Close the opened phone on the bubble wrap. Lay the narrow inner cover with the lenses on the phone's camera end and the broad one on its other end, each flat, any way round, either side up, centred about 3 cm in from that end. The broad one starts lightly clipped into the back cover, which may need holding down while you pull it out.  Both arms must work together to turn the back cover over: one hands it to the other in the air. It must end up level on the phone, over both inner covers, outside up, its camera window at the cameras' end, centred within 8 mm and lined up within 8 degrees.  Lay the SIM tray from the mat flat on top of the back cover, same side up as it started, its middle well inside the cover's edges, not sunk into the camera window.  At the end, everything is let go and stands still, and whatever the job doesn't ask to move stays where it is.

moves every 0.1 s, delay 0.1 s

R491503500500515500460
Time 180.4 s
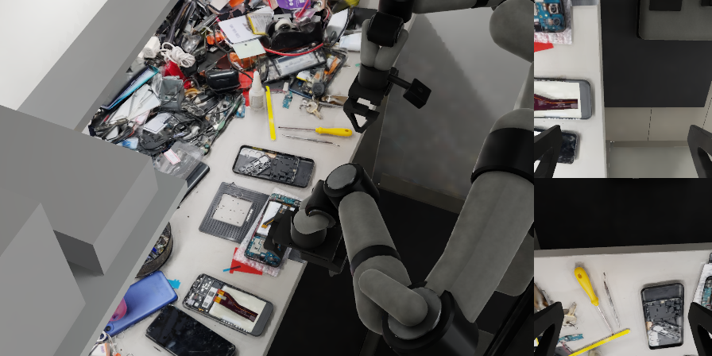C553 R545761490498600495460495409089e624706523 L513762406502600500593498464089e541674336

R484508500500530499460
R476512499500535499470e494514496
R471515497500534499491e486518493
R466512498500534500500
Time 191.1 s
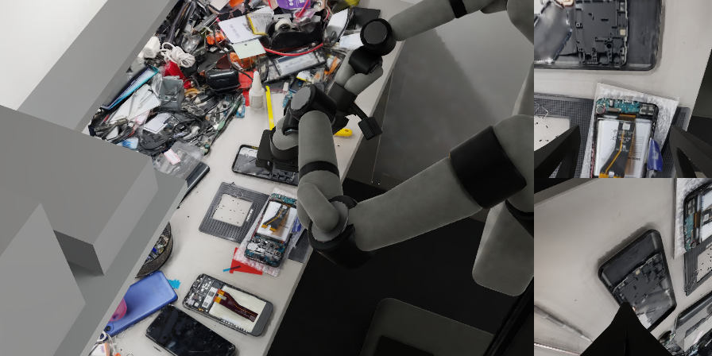C553 R520788494456581461448442437000e611700522 L504781474505598517597499478063e524706390

R491520491494505503500 L499522535503499500500
R493514490 L501526522
R494505498 L501521510
R497502503 L500515504
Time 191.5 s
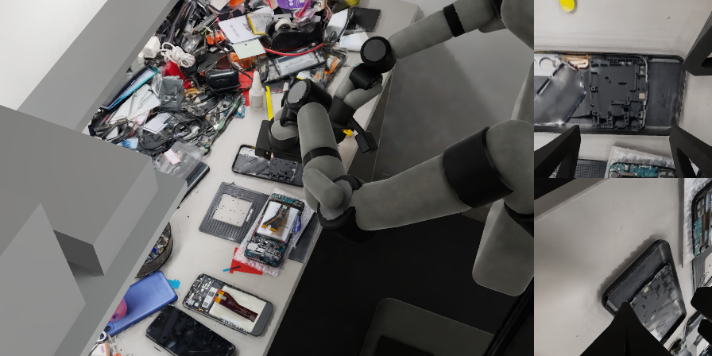C553 R518794490453577458447437443000e611707520 L505790484505598519598499478063e527710401

R498500505 L498506502
R498500505 L498502501
R498500505 L497500500
R498500505 L497500500
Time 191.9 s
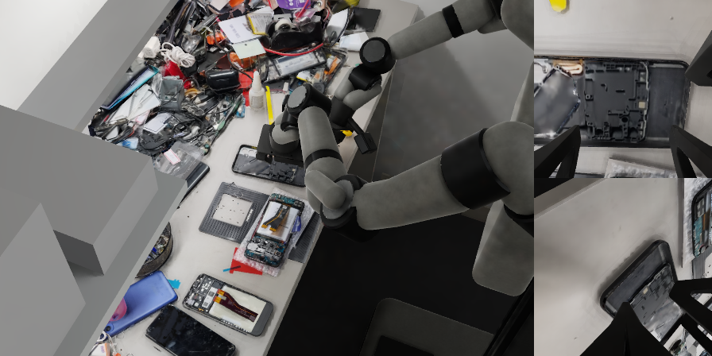C553 R518794490453577458447437443000e611708520 L505792484506598519598499478063e528712402

R498500504 L497500500
R498500502 L497500500
hold
hold
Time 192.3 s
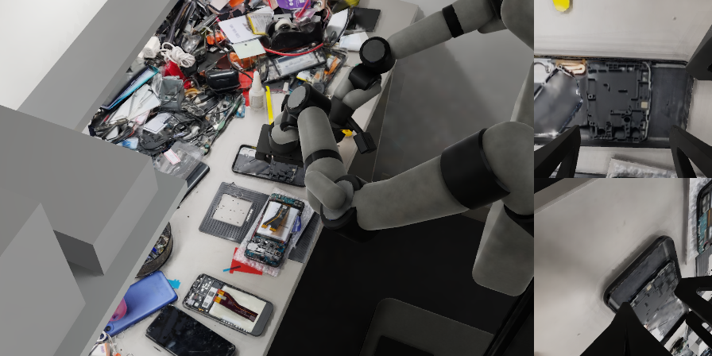C553 R518794491453578459447437443000e610708520 L504792484505598519598499479063e528712402

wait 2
R497503499 L499504502
R494507497 L499509504
R493509495 L500513505
R493510493 L501513506500501499500
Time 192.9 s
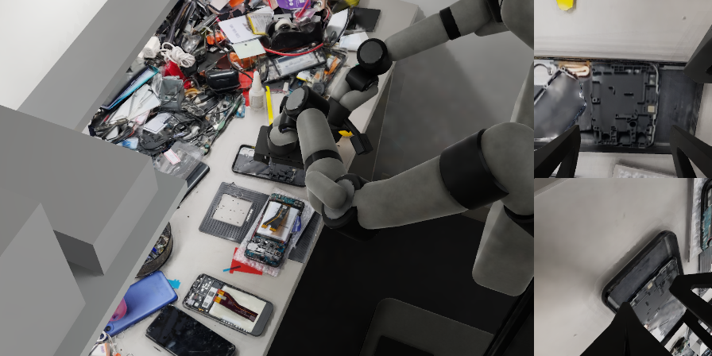C553 R515796491452578460447437443000e609710519 L503795485505598519598500479063e529713403

R499511494 L501511504
R505511495 L501509502500501500500
R508509497 L502507501
R508508498499501500500 L502505500
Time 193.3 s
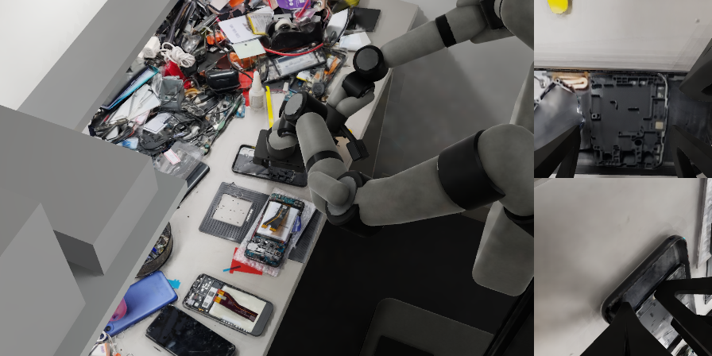C553 R514799490452578460447437442000e608712518 L503799486505598520597500478063e530714405

R508508498 L501503500
R507507497
R507506498 L501501500500501499479
R508506498 L501501500500501499479
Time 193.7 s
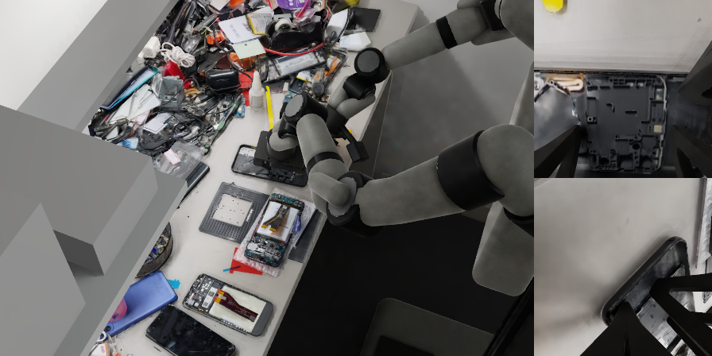C553 R514799490450577460448436444000e608713518 L503799486505598520597500477053e530715406

R508506498 L500501499500500500489
R508506498 L500501499500500500490
R508506498 L501501499500500500490
R507506498 L501500500500500500490
R508506498
R508506498
R507506498 L501496501
R508506498 L501492501
R508506498 L500487501
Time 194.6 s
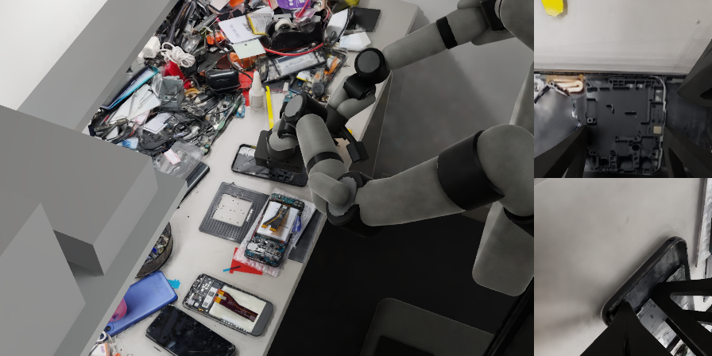C553 R514799490449576460448436444000e608713518 L503799486505598520597500477052e530714405

R508506499 L501485502
R508507500 L501482504
R508507500 L501481504
R503500500 L501479499500517499490
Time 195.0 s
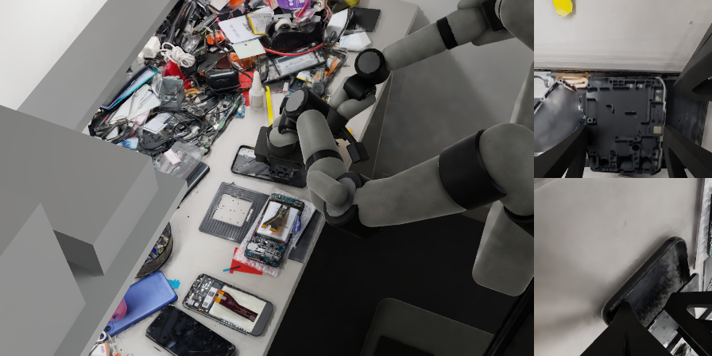C553 R514799489449576460448436444000e608713518 L503793487504598520597501477052e528711403

R499494500 L502479493499532499490
R503485505 L494482482499537501490
R509477509 L491486478500537502490
R512473512 L494492474499537502490
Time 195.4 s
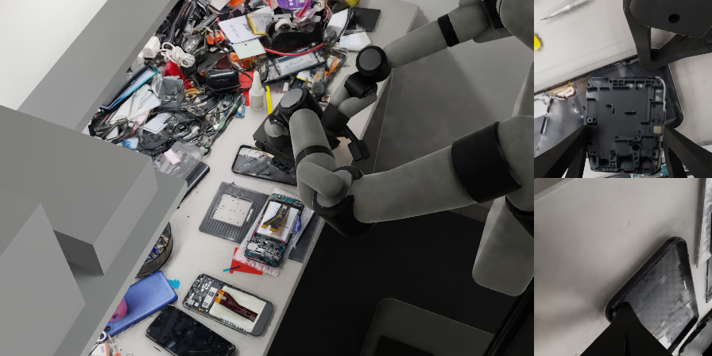C553 R517797491452578461445438444000e610709519 L505788483516597516574499432052e524703398

R511471512 L496494473499537502490
R512472510 L496493474499538501490
R513473509 L495494473499537501490
R509478506 L493496472499536501490
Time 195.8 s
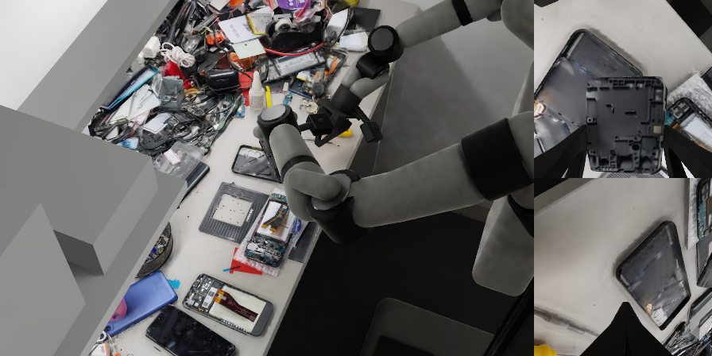C553 R522788497452579461445438443000e615701522 L506786473521598506525500403052e522698393

R506482504 L494495474499537501490
R501488499 L494495476500537502490
R498492496 L497496479500537501490
R497493495 L499502485500521501490
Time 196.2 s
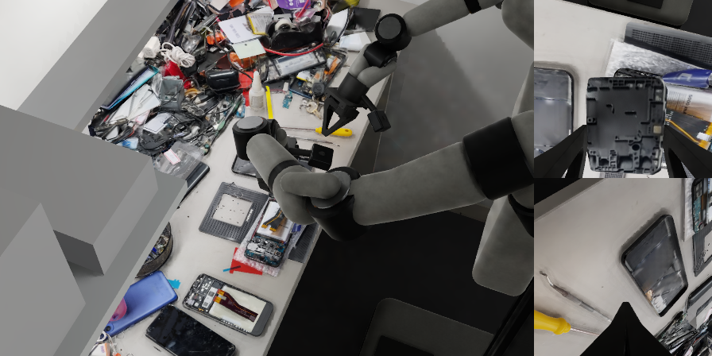C553 R525785499452579462445439443000e617696523 L504786461520598493470499404052e522696393

R497493495 L499509491501505501490
R497493495 L499512495
R497493495 L499514495
R498495497 L500507499
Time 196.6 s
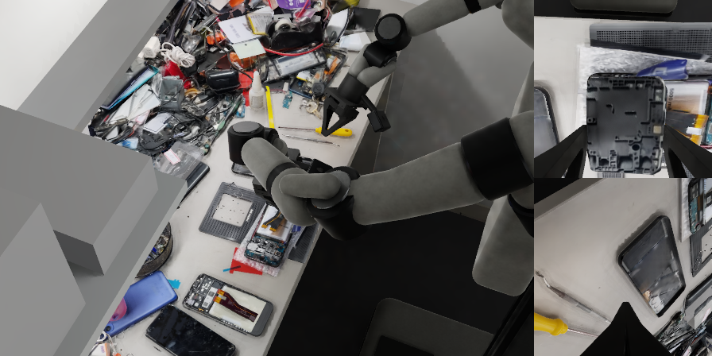C553 R524784498451578461446438443000e617696523 L504790458519598492467499406052e522697394

R499498499 L500501502
L500498503
L499497503
L499497502
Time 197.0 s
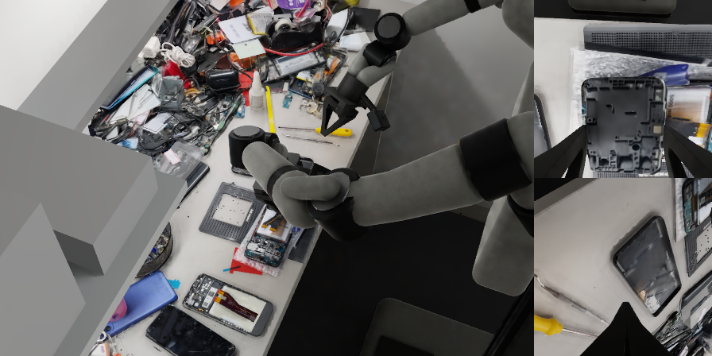C553 R524784498451578460446437444000e617696523 L504791458519598492466499406052e523698394

L499498502
L499498502
L500498502
L500499501
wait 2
L498503501
L497506501
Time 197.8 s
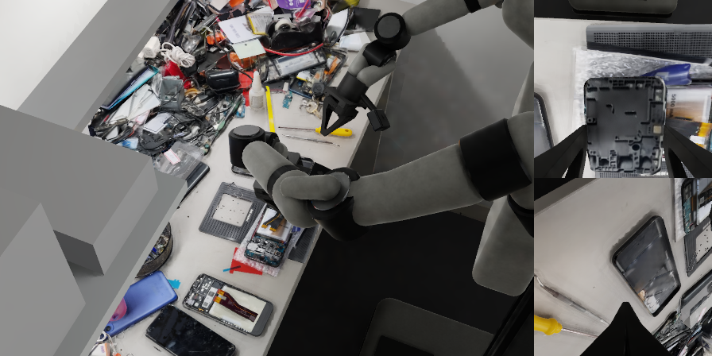C553 R524784498451578460446437444000e617696523 L504790459519598493466499406052e523699395

L498508502
L501511501
L502511500
L501511500
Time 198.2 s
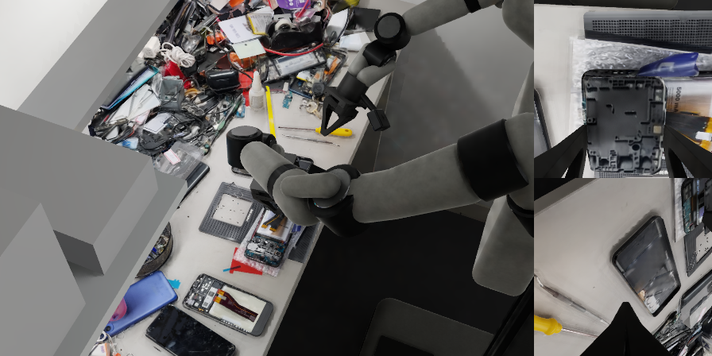C553 R524784498451578460446437444000e617696523 L502793460518598493466499406052e523700397

L501509500
L502506500
L502503500
L501503499
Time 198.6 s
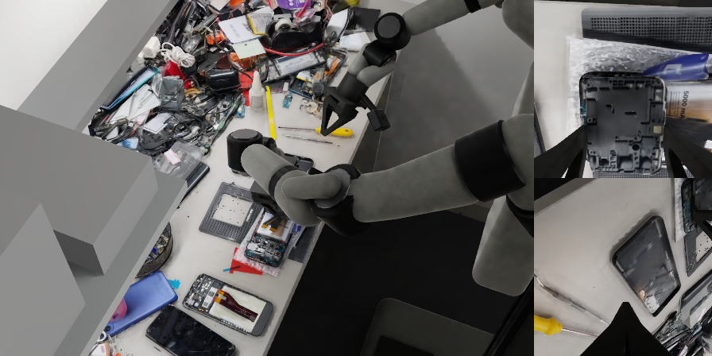C553 R524784498451578460446437444000e617696523 L503795460518598493466499406052e524702398

L500502498499500499515
L501502499499500499515
L501502499500500500511
L501502498
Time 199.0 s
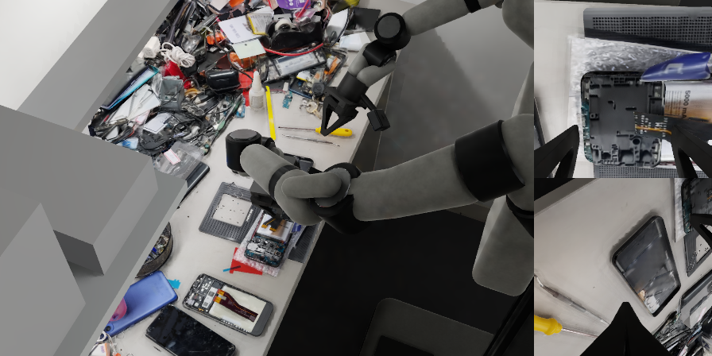C553 R524784498451578460446437444000e617696523 L503795460519598493466500406065e524702399

L500502498
L500502498
R492500497508492495540 L501492499
R484499495516485489540 L500482499
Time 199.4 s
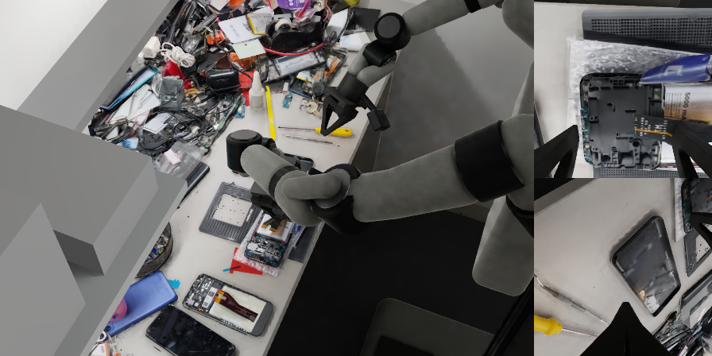C553 R525785497456581461446442439009e613697523 L504796459519598492466500406065e523701396

R466494491519482489540 L500463498511494490500
R457493489519482489540 L499451496521487480500
R454494488519482489540 L495450483524484476525
R453493486519481489531 L497453477524484477525
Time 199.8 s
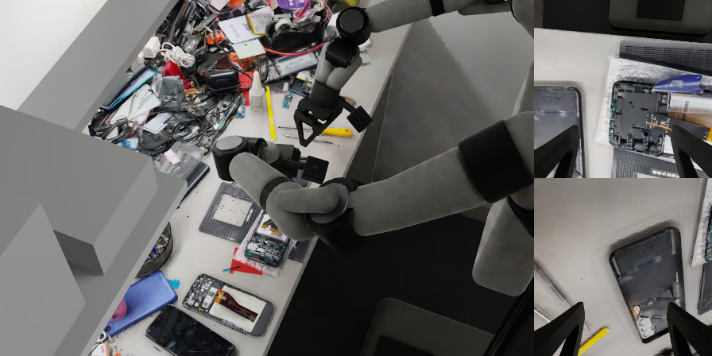C553 R513785493483596477457472414075e595700517 L505779458540589519482528406076e522698385

R453495486519481489515 L502451480526485476513
R454498485518482489505 L503452482526485475500
R464509485510489495500 L502459484525485475500
R475518485503496500500 L502464486525485476500
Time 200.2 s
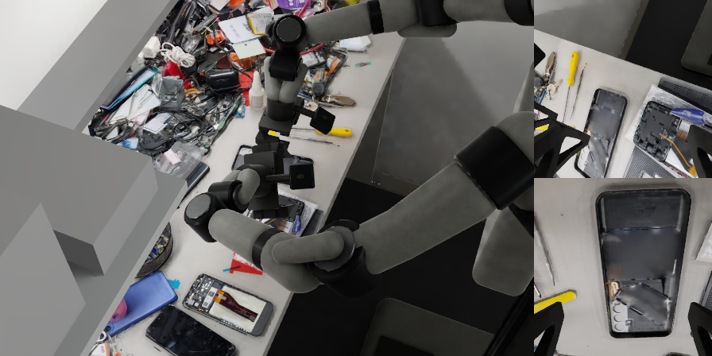C553 R496785490499600499476499403089e572703504 L506760451558557558517561423088e523698369

R492522493 L501475491526484475500
R505523499 L501483495526485475500
R503512499 L500494497515491485500
R499503499 L500499500505497495500e504511496
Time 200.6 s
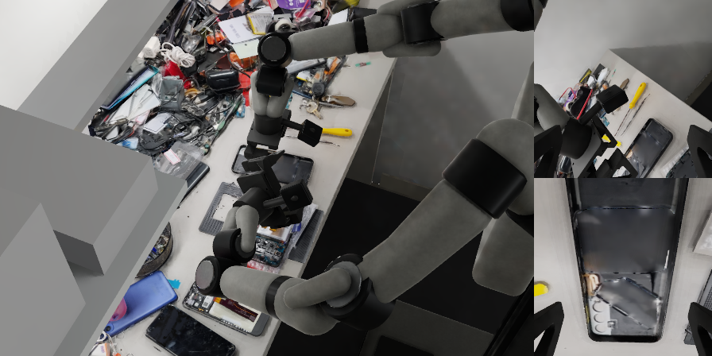C553 R495792489499600499476499403089e566706497 L508754448557517581550570450088e526706363

R498501499 L497493503e501503497
L498494502
L499498500
L498498500
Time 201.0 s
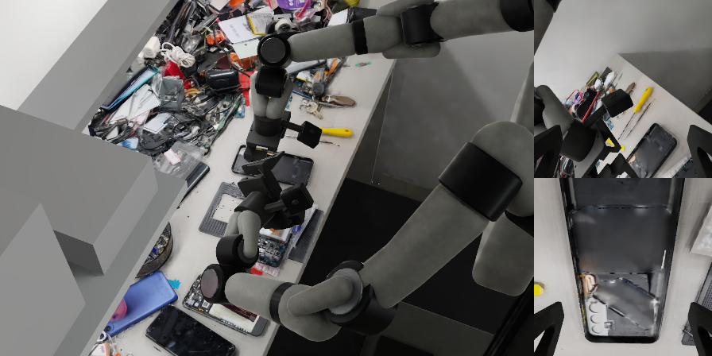C553 R494791488499600499476499403089e566706497 L507752449556516581550572451088e527708363

L498498500
hold
hold
hold
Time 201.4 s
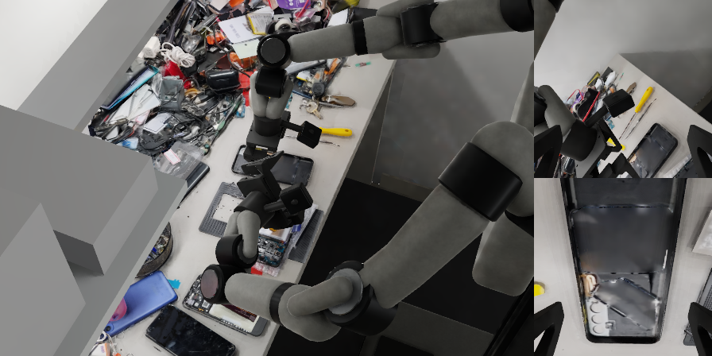C553 R495792488499600499476499403089e566706497 L507752449556516581550572452088e527708363

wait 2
R500505501
R500509501
R502513500
R502514499
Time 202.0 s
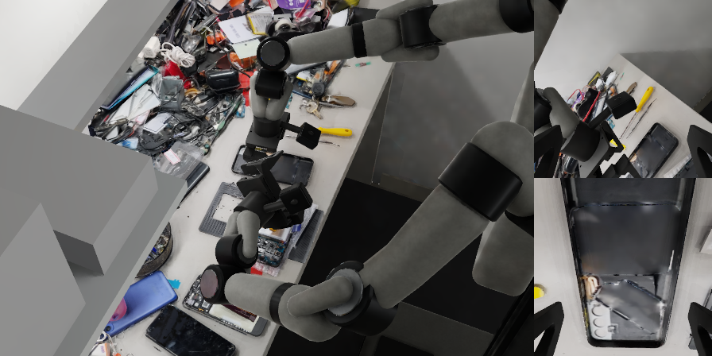C553 R494794489499600499475499403089e566707496 L507752449556516581550572452088e527708362

R501512499
R500510499 Le503506494
R500507498 Le504508493
R500504498 L502502499
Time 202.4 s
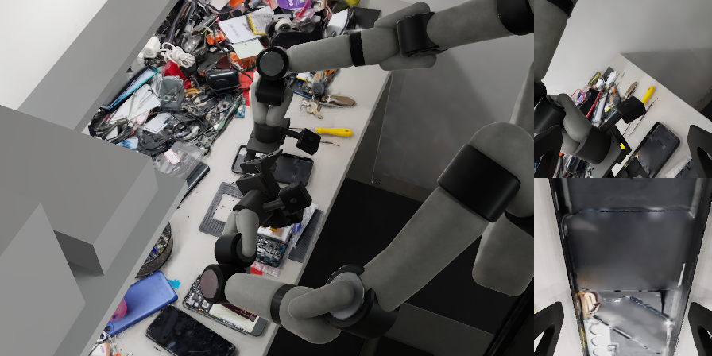C553 R495799489499600499476499403089e564709494 L507751449556515582550572452088e527709362

R500502499 L502502499
hold
R500500500500500500482
R500500500500500500482
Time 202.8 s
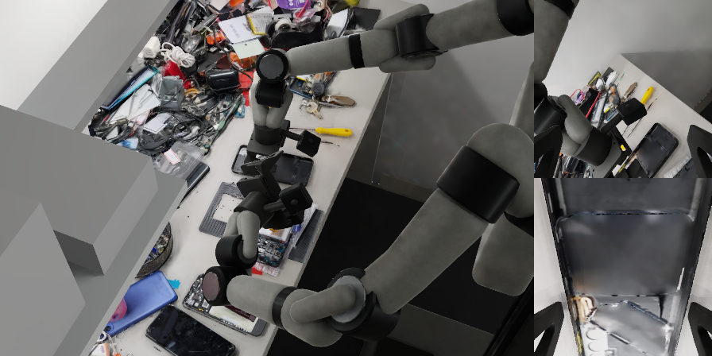C553 R495799489499600499476499403080e564710493 L507752449556515581550572452088e528710361

R500500500500500500491
R500500500500500500494
R500500500500500500494
R500500500500500500494
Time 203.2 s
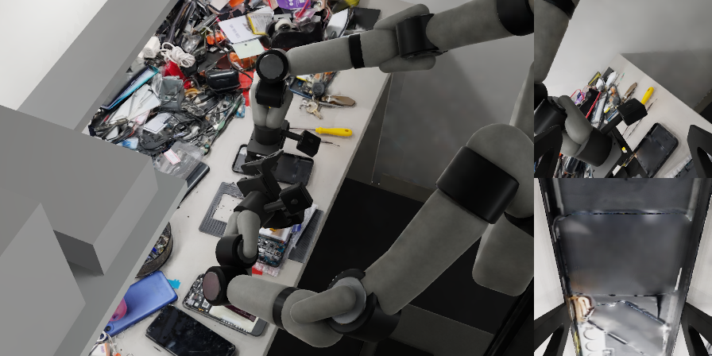C553 R495800489499600499476499403077e565709494 L507751449556515581550572452088e528710361

R500492500500500500504
R500483500
R502473501
R501464504
R504461500486507501500 Le503506496
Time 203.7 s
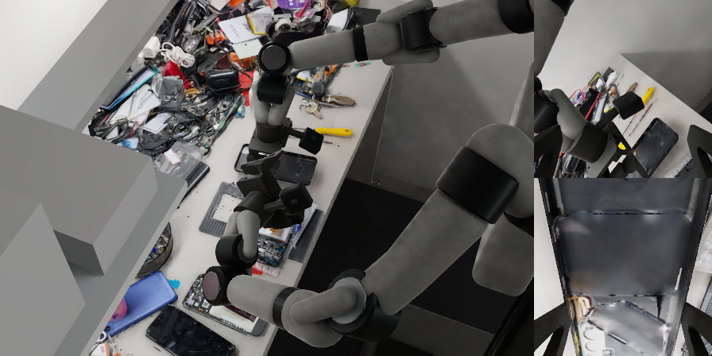C553 R496791486501600497476497403077e568707498 L507751449556515581550572452088e528710361

R509462495471515501500 Le504507495
R515468497466518500500
R518473496466517500500
R516474488464517500500
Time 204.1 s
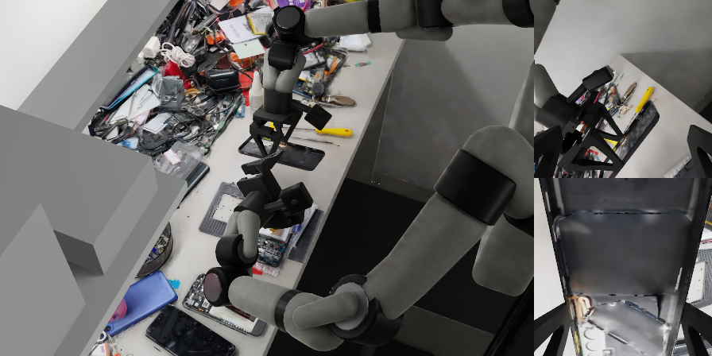C553 R500776481493588452456455423077e575704507 L507752449556516581550572452088e529711360

R519477486464516499500
R520478488464516499500 L502500506
R520477487464516499500 L505500511
R519478487464516499500 L507500514e504510498
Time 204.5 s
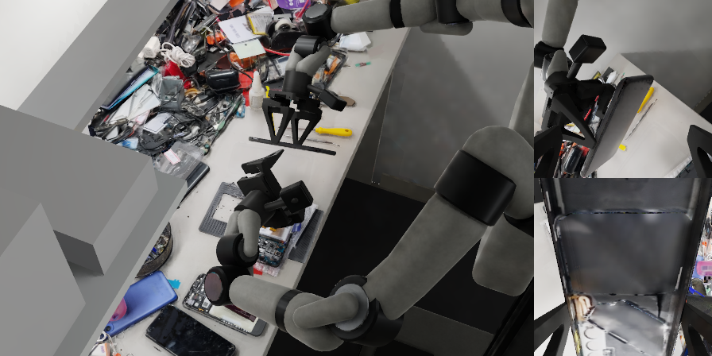C553 R506765475478551417442424470077e586707512 L508752451556516581551571452088e529712360

R518478488464516499500 L508499516e504511499
R514484492464517499500 L510501514
R511490494464517499500 L508502512
R507497496479509499500 L504501507
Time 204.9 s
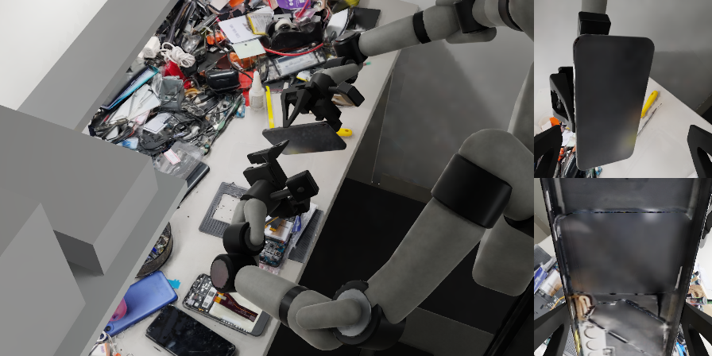C553 R510757472456504411441423526077e596714514 L510752456556516582551571452088e530715360

R505500497493502499500 L503500503
R499495501e503503500 L502501501
R498495502e502502500
R499497501
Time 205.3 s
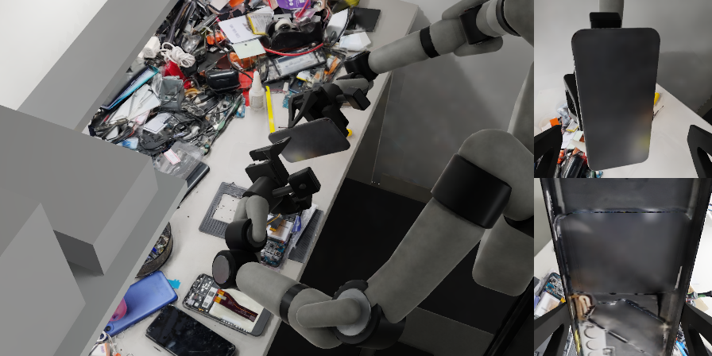C553 R511757471454499411442425531077e598718513 L511751457556515582551572452088e530715360

hold
hold
hold
hold
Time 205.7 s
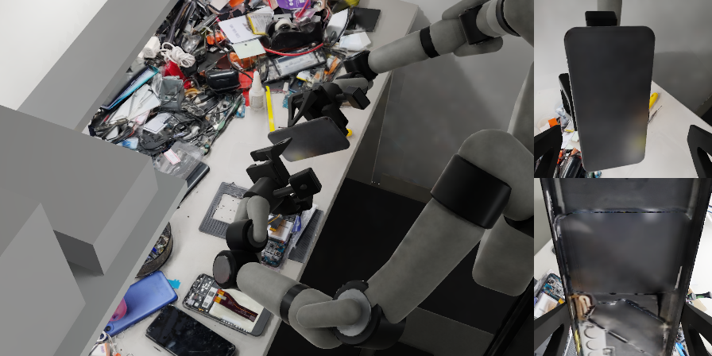C553 R511757471454499411441426531077e598718513 L511752457556516581550572452088e530715360

hold
hold
L502499506
L504499512
L506498516
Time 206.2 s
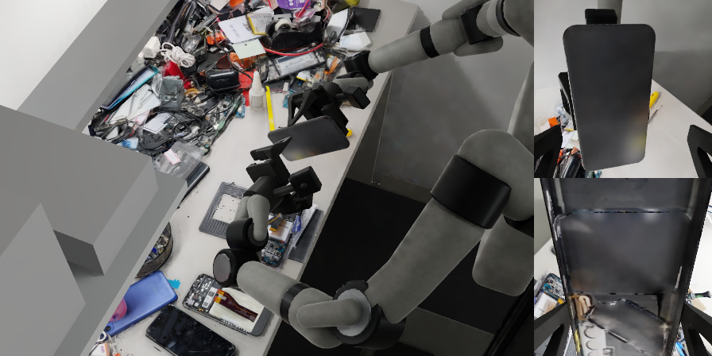C553 R511757471454499411441426532077e598718513 L511752459556516581550572452089e530716361

L507499518
L507499516
L507499514500501500500
L506499511
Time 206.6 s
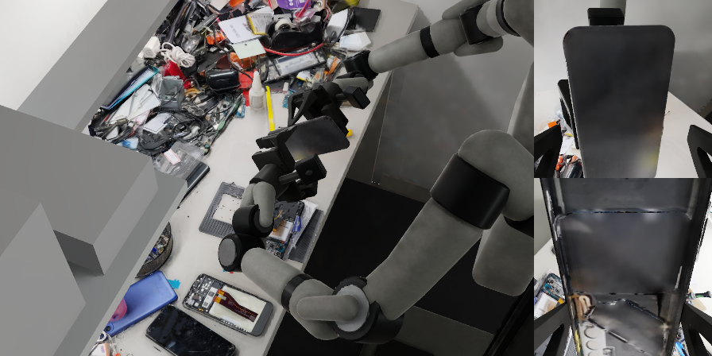C553 R511757471454499411441426531077e598718513 L514752465556516581550572452089e530717363

L506500510
L505499507
L504500505
L506504502
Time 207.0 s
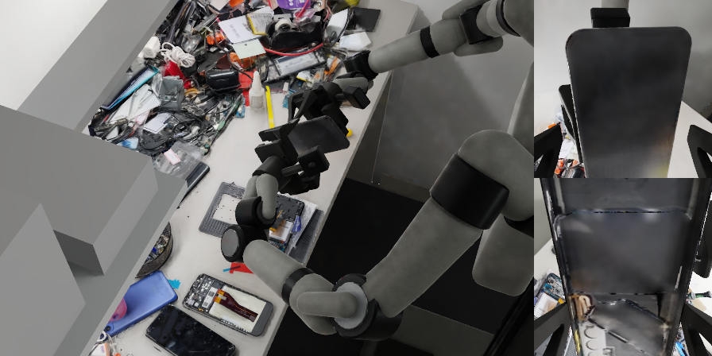C553 R511757471454499411441426531077e598718513 L515751468556516581550572452089e530718364

L508507501501499499500
L508506503504495496500
L507504505508492495500
L504503505508492495500
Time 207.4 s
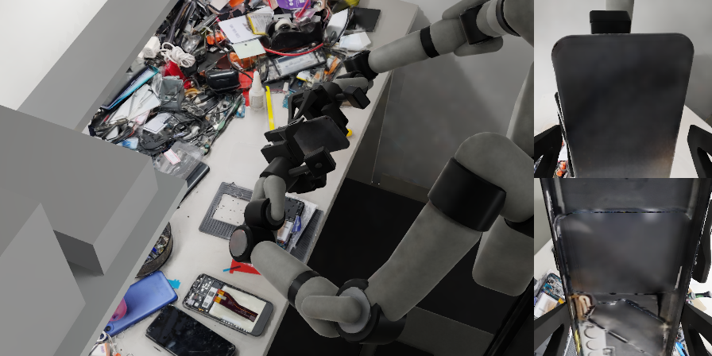C553 R511757471454499411441426531077e598718513 L517752470552510585554573458089e532721364

L504502505507492495500
L502500504504495497500
L501499501
L499499500500500500482
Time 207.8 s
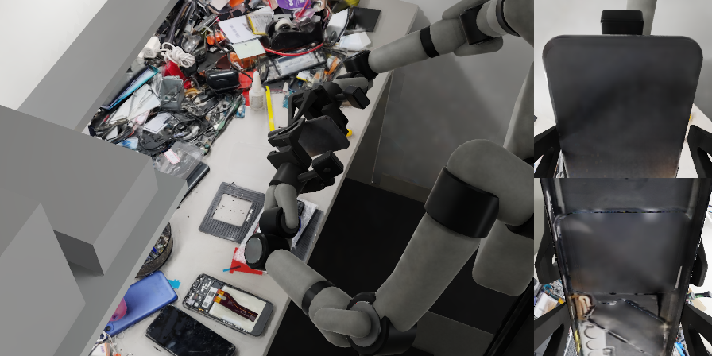C553 R511757471454499411441426531077e598718513 L519753472545500589561573469089e536726362

L498499500500500501482
L499500500500501500491
L500500500500501500494
L500499500500500500494
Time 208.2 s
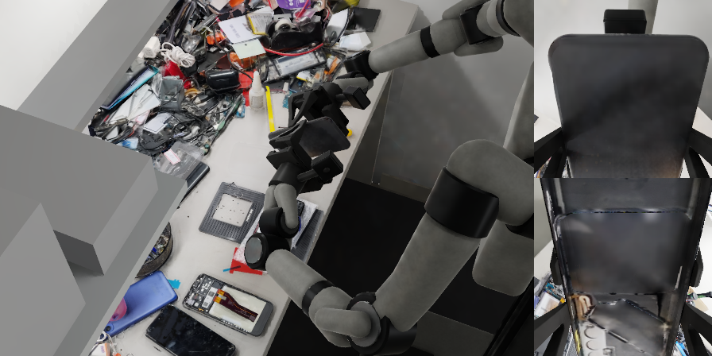C553 R511757471454499411441426531077e598718513 L518752472545500589561573469078e536726362

L500499499500500501494
L500499499500500500504
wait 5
R500500500500500500514
R500500500500500500513
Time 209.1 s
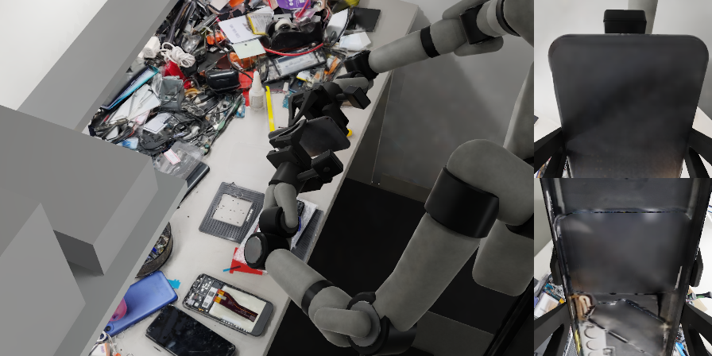C553 R511757471454499411441426531081e598718513 L518752472545500589561573469078e536726362

R500501500501499500509
hold
hold
hold
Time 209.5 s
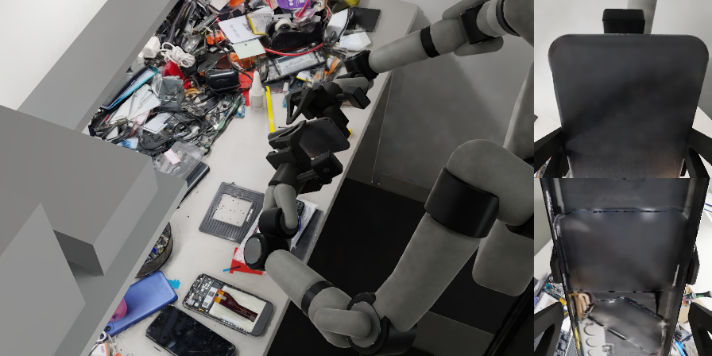C553 R511757471454499411441426531089e598718513 L518752471545501589561573469078e536726362

R505500507
R509500516
R511502526515498495500 L495508496485493500500
R513504533530496491500 L490515492469486500500
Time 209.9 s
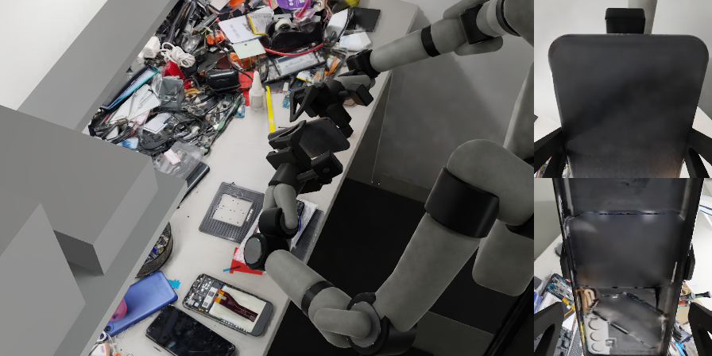C553 R514759475456505410438426527089e599713515 L518754472542508591563570465078e535722359

R510503540537495490460 L483519481463484502500
R505506540536495489460 L476521477463483502500
R502512533535494488460 L478523478464483501500
R498512528535494489476e500474504 L482522479464484501500
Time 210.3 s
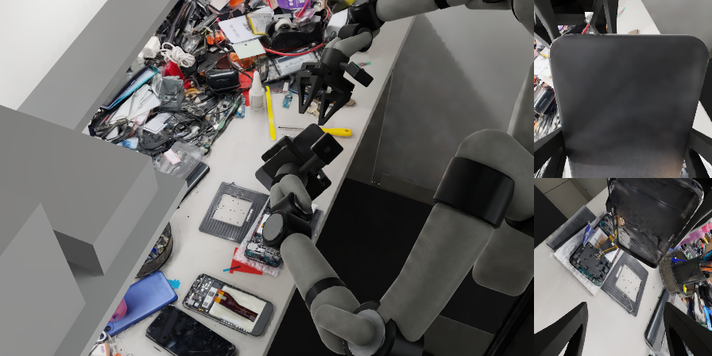C553 R516762491467555423427434484038e602696521 L511764464519556580573546450078e532706349

R495511525535493489492e498479502 L483521481464485501500
R495510525534494489500 L483520483465485500500
R493509527535495489500 L487520488466485500500
R494510521534493489500 L490522491465485500500
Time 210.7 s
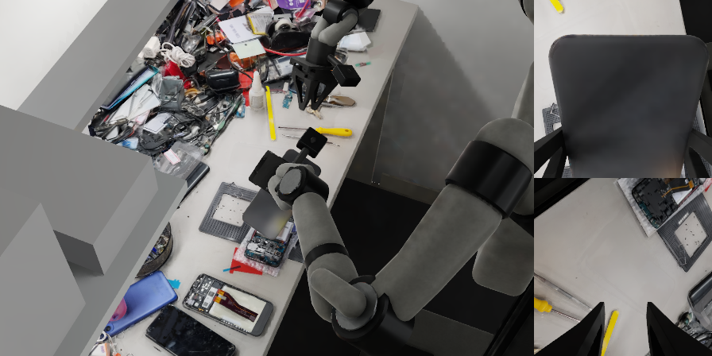C553 R515768503484590459420464452029e600688521 L504775455505590543586518452078e528698358

R493506514534492489500 L490525492464485501500
R495504511534493489500 L489525495465485502500
R495499502519495495500 L495524503481492501500
R496498498505498500500 L499525507496499501500
